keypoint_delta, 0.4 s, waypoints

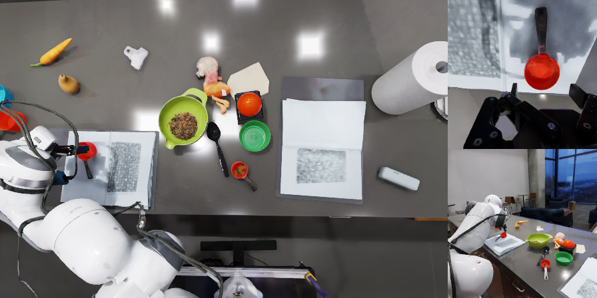R -599 781 106, 0 98 21, -100 1 -3, 88. Camera 867, -6 99 13, 100 6 0

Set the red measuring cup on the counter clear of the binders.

R499557499500501505492500494
